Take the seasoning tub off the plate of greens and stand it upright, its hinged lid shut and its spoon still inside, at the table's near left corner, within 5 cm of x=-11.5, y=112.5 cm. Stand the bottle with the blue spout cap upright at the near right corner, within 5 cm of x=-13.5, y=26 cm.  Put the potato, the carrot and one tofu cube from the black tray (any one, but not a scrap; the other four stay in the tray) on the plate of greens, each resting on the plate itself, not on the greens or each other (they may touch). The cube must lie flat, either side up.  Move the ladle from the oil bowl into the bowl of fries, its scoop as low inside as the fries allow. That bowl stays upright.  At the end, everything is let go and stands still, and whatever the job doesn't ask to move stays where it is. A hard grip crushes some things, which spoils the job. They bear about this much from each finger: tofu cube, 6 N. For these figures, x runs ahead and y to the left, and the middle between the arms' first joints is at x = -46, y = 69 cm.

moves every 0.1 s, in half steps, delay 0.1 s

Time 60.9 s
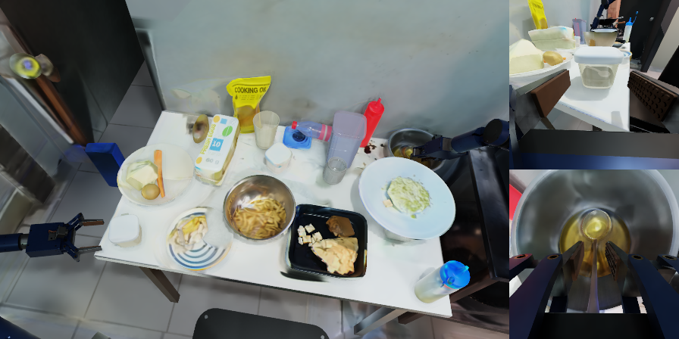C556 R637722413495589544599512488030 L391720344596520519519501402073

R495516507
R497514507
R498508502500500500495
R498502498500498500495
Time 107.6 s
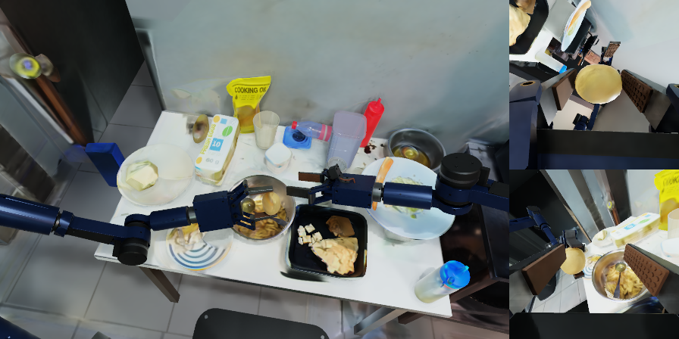C556 R519664348409530527539547579074 L512669343599488512484419556057

R501508445498482498500
R502506461498486500500
R501504480498492500500
R501502496
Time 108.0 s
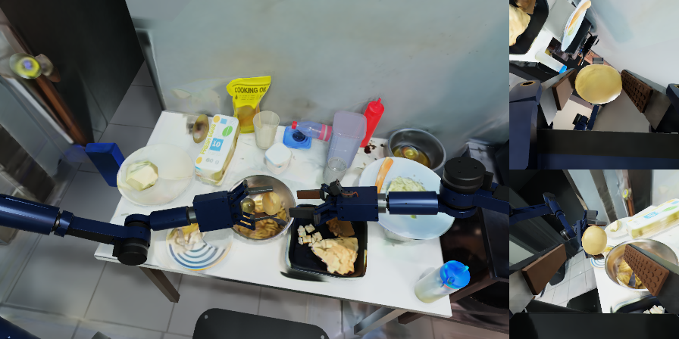C556 R519665338406531516530549582074 L512669343599488512484419556057

hold
hold
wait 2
R473508509
R418524522
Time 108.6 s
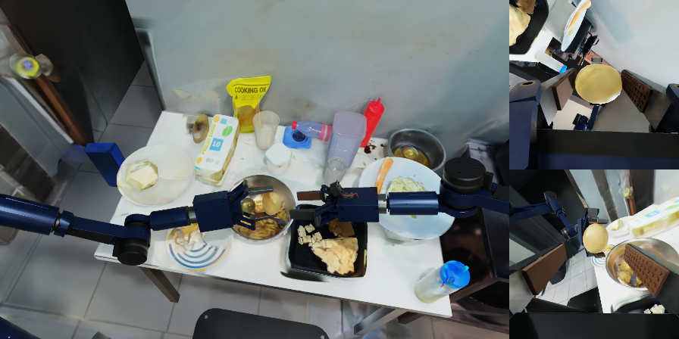C556 R518666340407531517531548582074 L512669343599488512484419556057

R404528518
R447514501
R485502494
hold
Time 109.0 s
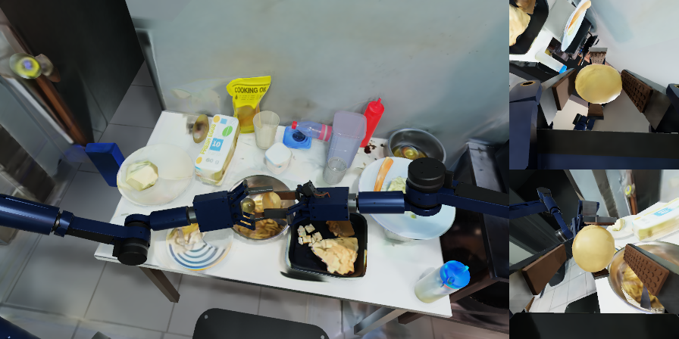C556 R505670342406531516530549582074 L512669343599488512484419556057

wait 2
R500500500500500500495
R500500500500500500495
R500500500500500500495
R500500500500500500490
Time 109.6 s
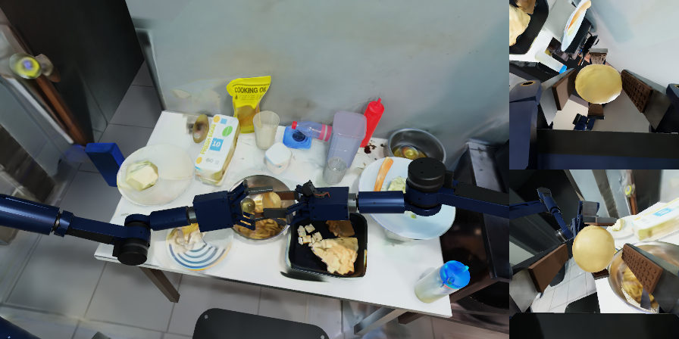C556 R505670342406531516530549582069 L512669343599488512484419556057

R500500500500500500490
R500500502500500500490
R500500500500500500490
R500500500500500500490
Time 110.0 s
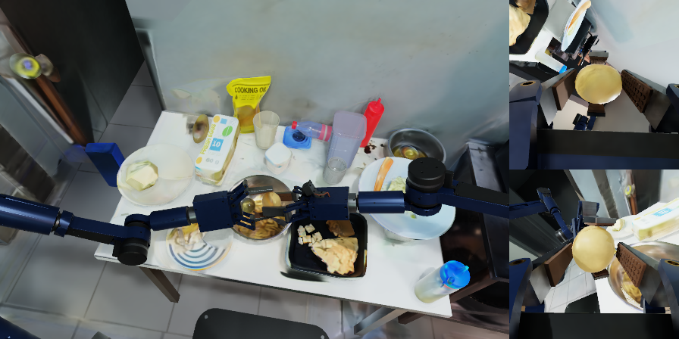C556 R506670342406531516530549582055 L512669343599488512484419556057

R500500500500500500490
R500500500500500500490
R500500500500500500495
R500500500500500500495
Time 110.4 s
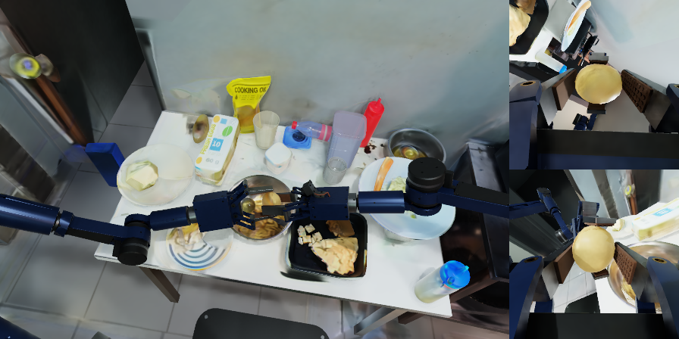C556 R506670342406531516530549582049 L512669343599488512484419556057

R500500500500500500495
R500500500500500500505
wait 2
L500500500500500500518
L500500500500500500518
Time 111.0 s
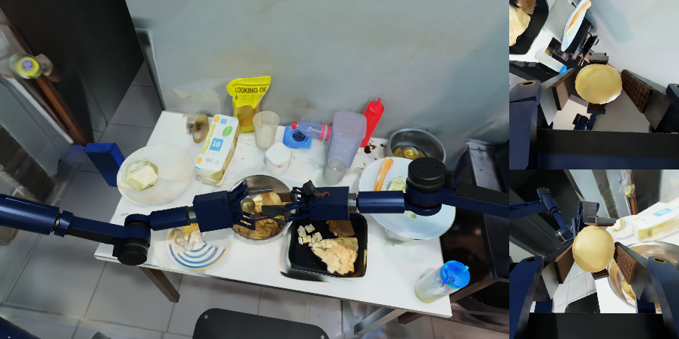C556 R506670342406531516530549582049 L512669343599488512484419556060

L500500500500500500514
hold
hold
hold
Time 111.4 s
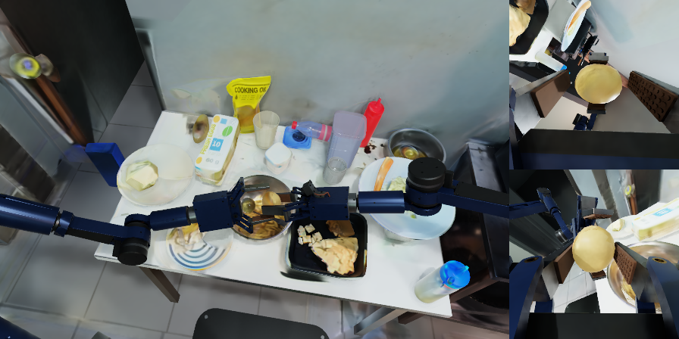C556 R506670342406531516530549582049 L512669343599488512484419556073

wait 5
L460506501
L383516491
L368520485
L436514490
L486506500
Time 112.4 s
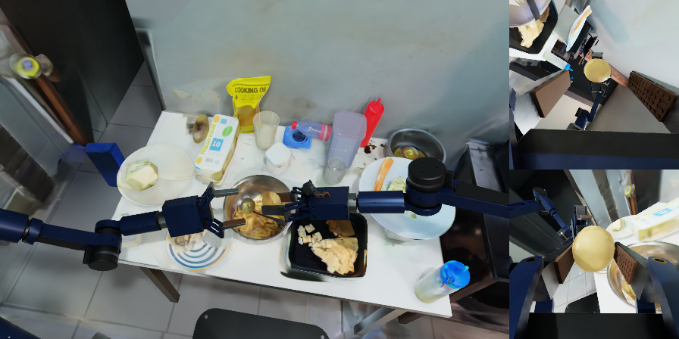C556 R506670342406531516530549582049 L492671340599488512483419556073

hold
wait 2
R504500501506498499500
R514502500519490495500
R528504499535478488500
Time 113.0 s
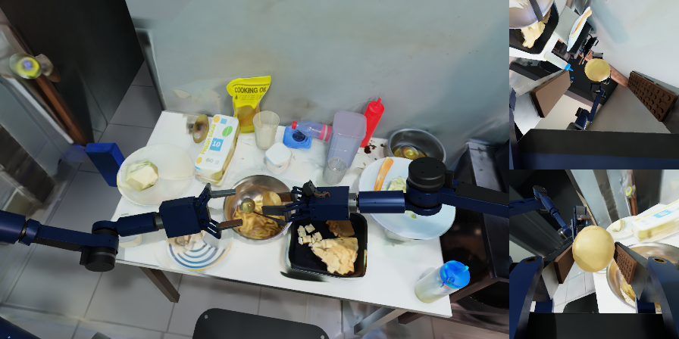C556 R507670341406532515528543586049 L492671340599488512483419556073

R545510501548468482500
R565520503559460474500
R585532502564454469500
R611540508565450465500
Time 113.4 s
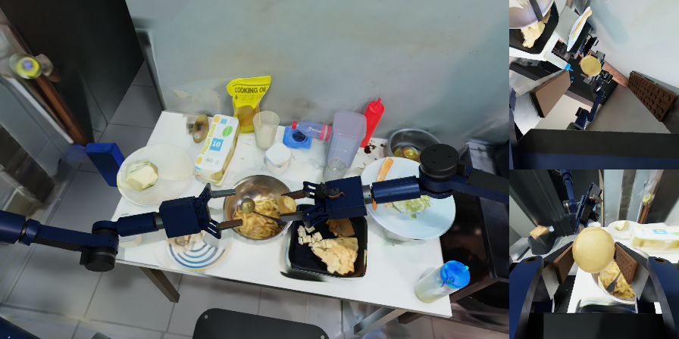C556 R520675341411545502502499600049 L492671340599488512483419556073

R632546513563446461500
R649550516556446458500
R664546522549448455500
R668536523541450457500
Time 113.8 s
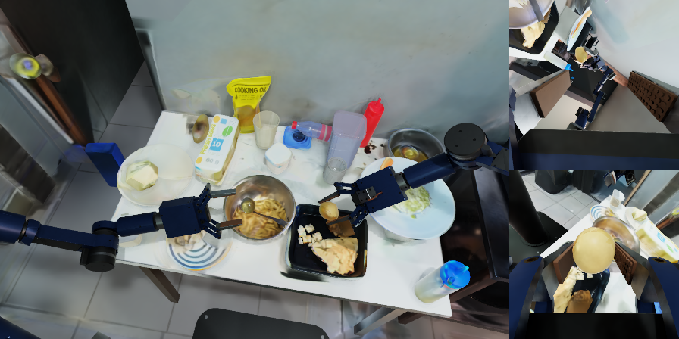C556 R552686343431572493455464582049 L492671340599488512483419556073

R660526522532458460500
R639516518523468466500
R607506513514476475500
R564502508508486487500
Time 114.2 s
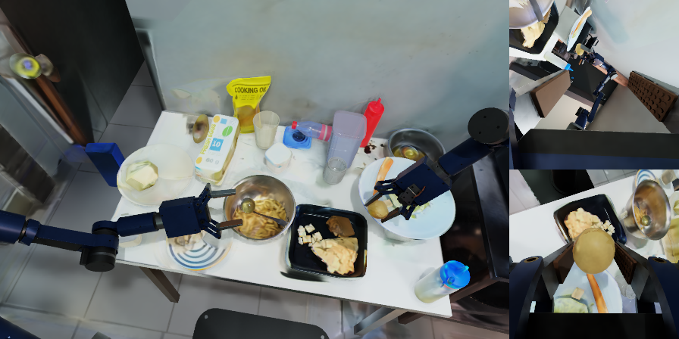C556 R582690346453588491426466559049 L492671340599488512483419556073

R523500504501496496500
R504500501
hold
hold
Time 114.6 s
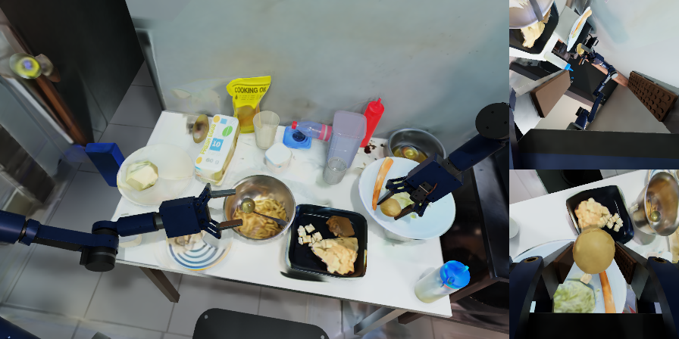C556 R586690347455589492425468558049 L492671340599488512483419556073

hold
R512508498503490493500
R542524497504464477500
R575532500504440461500
R590524505503432455500
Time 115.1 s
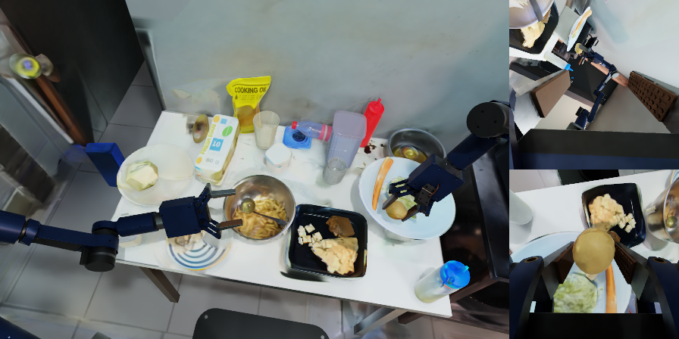C556 R595694346474595484408481535049 L492671340599488512483419556073

R587510510499438460500
R556500509497460472500
R517498503498486490500
hold
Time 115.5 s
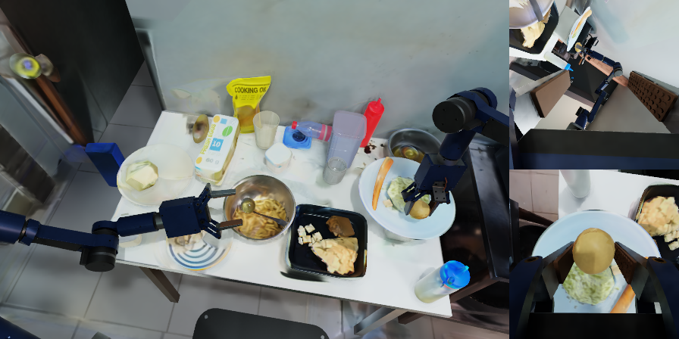C556 R608695348500598479400501504049 L492671340599488512483419556073

hold
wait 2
R500520500
R502560500
R504568497
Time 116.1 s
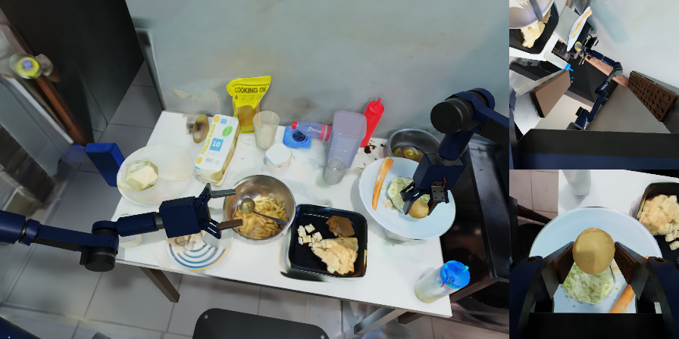C556 R608700349499598480400500504049 L492671340599488512483419556073

R499534496
R499508496
hold
hold
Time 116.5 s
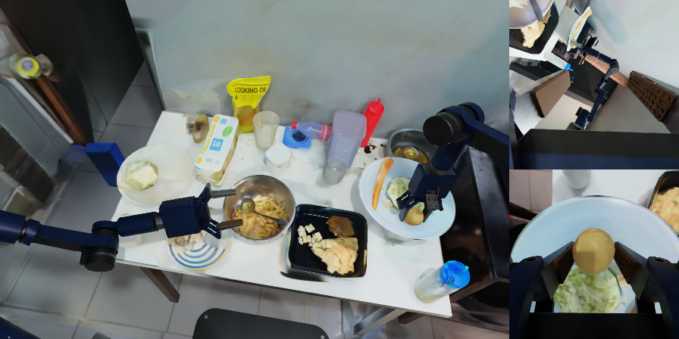C556 R608705348500598479400500504049 L492671340599488512483419556073

hold
R500500500500500500517
R500500500500500500517
R500500500500500500513
hold
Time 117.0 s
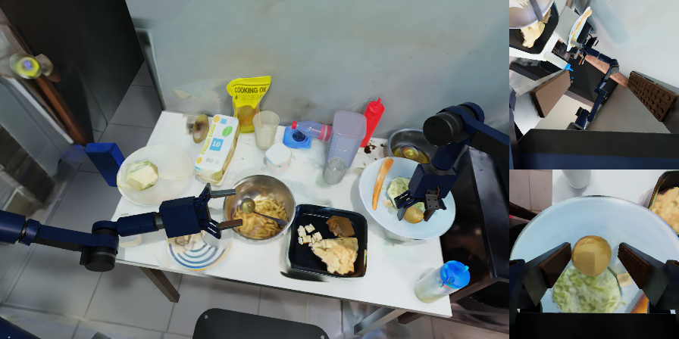C556 R608705348500598479400500504064 L492671340599488512483419556073

hold
hold
hold
R500488500
R500476500
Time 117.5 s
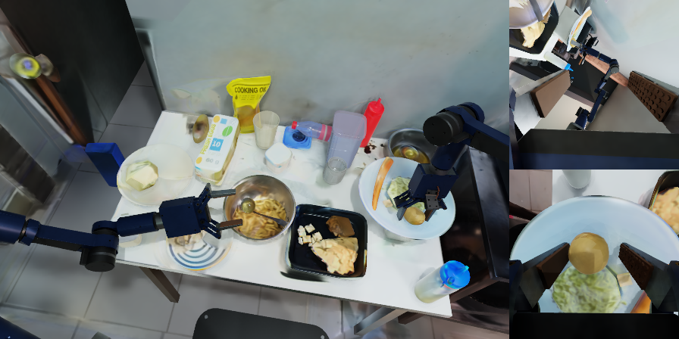C556 R608704348500598479400501504064 L492671340599488512483419556073

R500472502
R500472502
R500472500
R500472500500500500506
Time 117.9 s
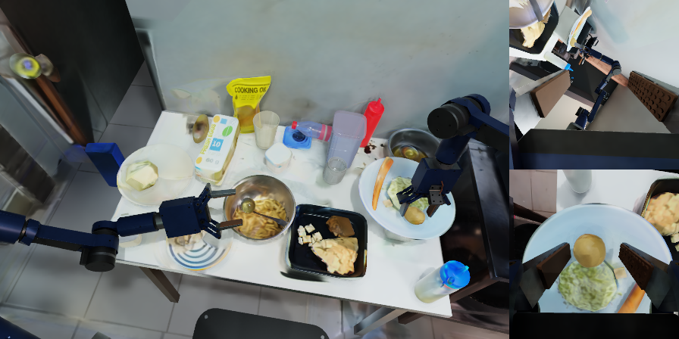C556 R608698348500598479400501504064 L492671340599488512483419556073

R500472502500500500506
R500472502500500500505
R500472500
R498472500500500500506
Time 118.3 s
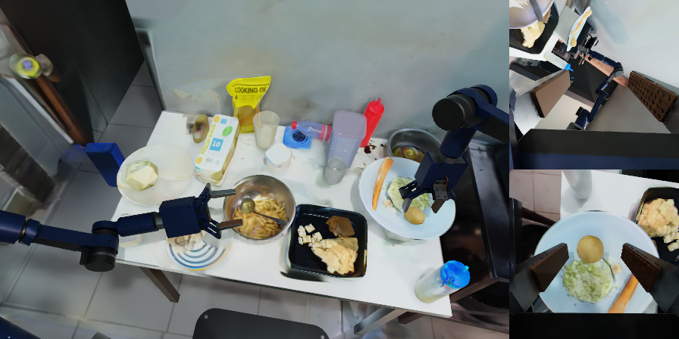C556 R608692348500598479400501504069 L492671340599488512483419556073

R500470502500500500506
R500472502
R500472502
R500484502
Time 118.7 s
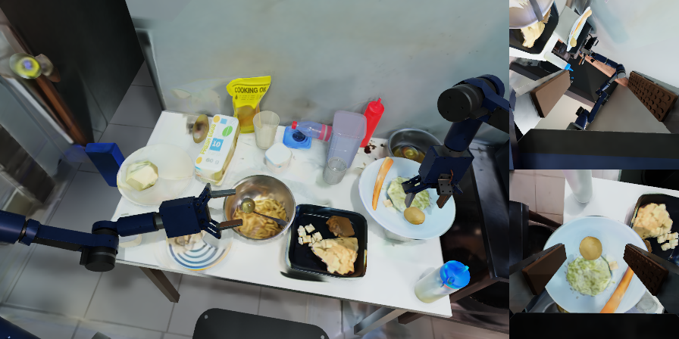C556 R608686348500598478400501504074 L492671340599488512483419556073

hold
hold
hold
hold
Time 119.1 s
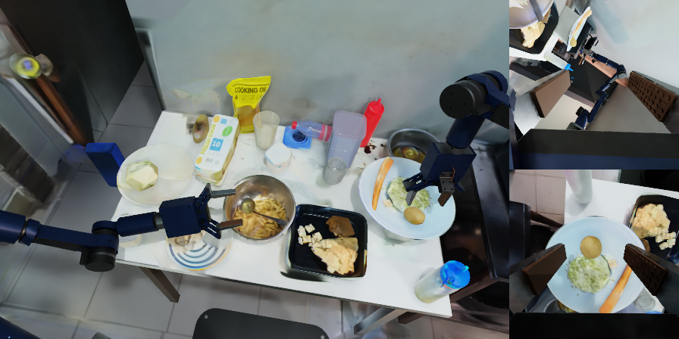C556 R608686348500598479400501504074 L492671340599488512483419556073

hold
hold
hold
hold
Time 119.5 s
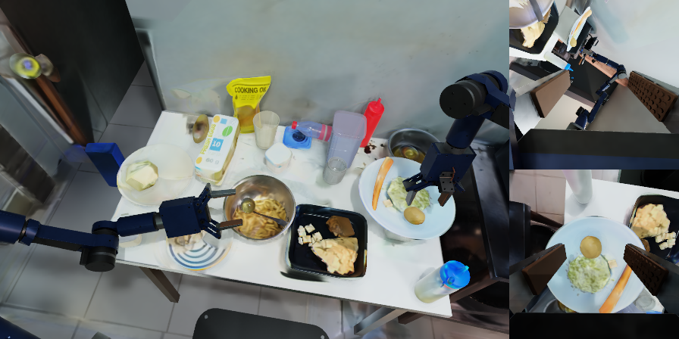C556 R608686348500598479400501504074 L492671340599488512483419556073

hold
hold
hold
hold
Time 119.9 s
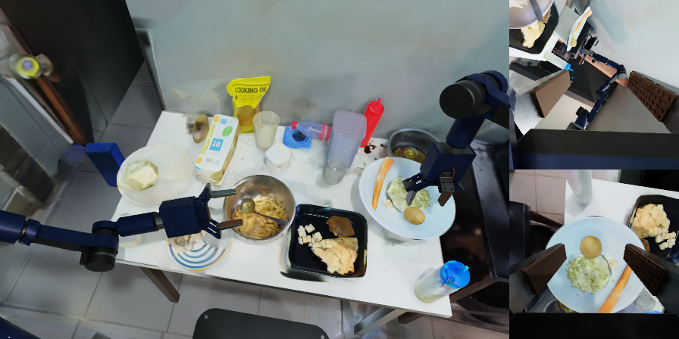C556 R608686348500598479400501504074 L492671340599488512483419556073

hold
hold
hold
hold
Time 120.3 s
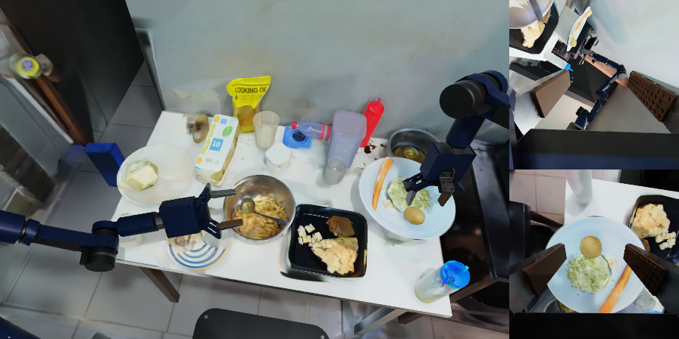C556 R608686348500598479400501504074 L492671340599488512483419556073

done
